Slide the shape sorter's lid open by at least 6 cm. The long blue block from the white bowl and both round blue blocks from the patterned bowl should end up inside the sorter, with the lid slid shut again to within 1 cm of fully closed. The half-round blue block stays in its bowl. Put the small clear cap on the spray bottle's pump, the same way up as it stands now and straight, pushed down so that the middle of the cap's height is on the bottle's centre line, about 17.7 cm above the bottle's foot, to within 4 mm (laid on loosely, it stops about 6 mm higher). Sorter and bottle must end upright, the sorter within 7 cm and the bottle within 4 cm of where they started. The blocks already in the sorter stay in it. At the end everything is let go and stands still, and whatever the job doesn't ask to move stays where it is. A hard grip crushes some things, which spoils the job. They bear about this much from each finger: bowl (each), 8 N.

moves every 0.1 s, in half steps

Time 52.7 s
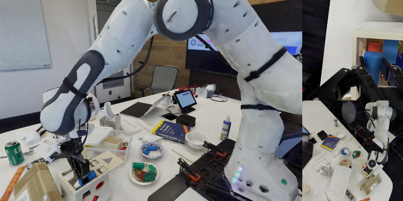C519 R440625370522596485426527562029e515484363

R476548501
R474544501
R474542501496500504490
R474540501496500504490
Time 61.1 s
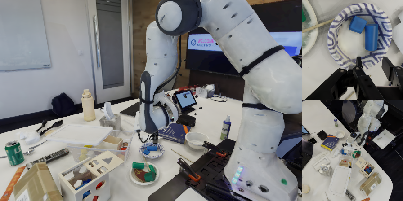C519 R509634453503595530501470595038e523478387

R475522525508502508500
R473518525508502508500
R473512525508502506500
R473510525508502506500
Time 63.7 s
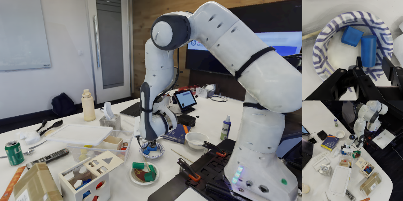C519 R506646460499594533499467594038e521490397

R495550516502492498500
R495546514502492498500
R497542512502494498500
R499538512502494498500
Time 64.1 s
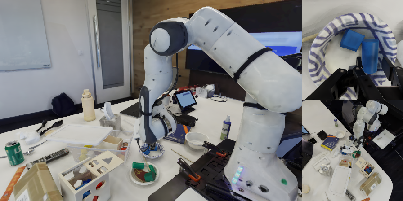C519 R505650461498594534498466594038e520494399

R501538512500494498500
R501538512500494498500
R501536512
R500532510
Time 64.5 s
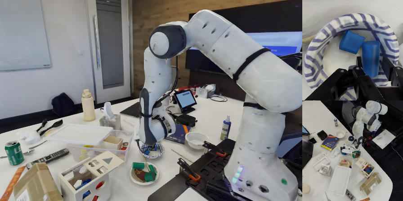C519 R505652463498594533498467594038e520496401

R500526508502494498500
R500522504502494498500
R502520502502494498500
R502520502500494496500
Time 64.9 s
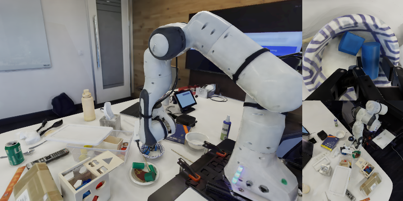C519 R505653463498594534498466594038e520498401

R502520502
R502516504
R504512504
R502506504
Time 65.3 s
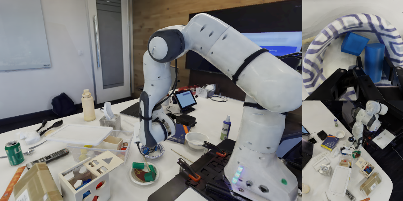C519 R505655463498594533496467594038e519499401

R502500504
R502498504
R502496502
hold
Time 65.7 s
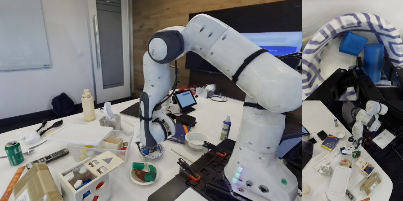C519 R505655464498594534495466594038e519500402

hold
R500498496
R500498496
R500498496
R500498496
R500498496
R502498498500502500462
R502498498500502500462
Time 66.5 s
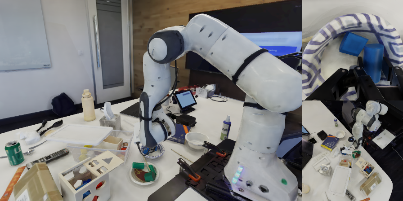C519 R505655463498594534495466594032e519500401

R502498498500502500465
R502498498500502500471
R502498498500502500471
R504498498500502500471
R504498498
R504498498
hold
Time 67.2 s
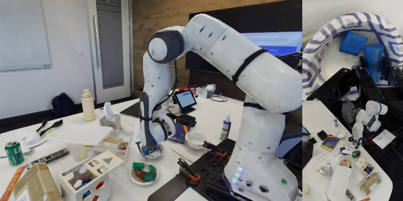C519 R505655463499594534495466594029e519500401

hold
R500454498
R500410498
R491372488494494500490
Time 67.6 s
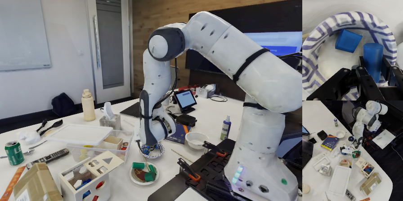C519 R505650464499594535496465593029e520495399

R487348477488488501490
R474346453482480499490
R467352435478474499490
R461378422480472497490
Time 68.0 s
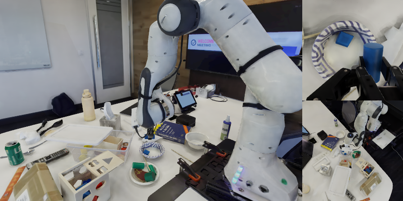C519 R500630460497596528490472595029e527477392

R458402418482472497490
R459426420484472497490
R459444426486472495490
R457456432486472495490
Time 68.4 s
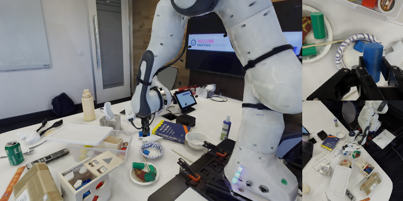C519 R493620447496598519479480596029e533466383

R455462436486474495490
R451466438486474495490
R449468440488472497490
R443472442488472497490
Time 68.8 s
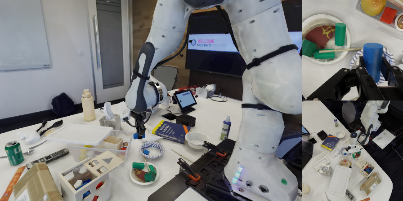C519 R486616435497599511469488594029e536462378

R439474441488472497490
R435480441486472495490
R433482441486472495490
R431486441488472495490
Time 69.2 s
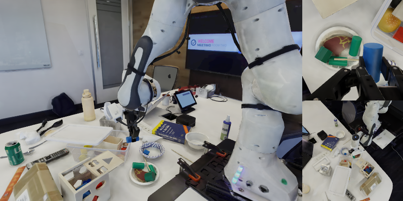C519 R479614424499600503459497591029e537461376

R432490443488472495490
R431492441488472495490
R432494443488472493490
R430498445490472492490
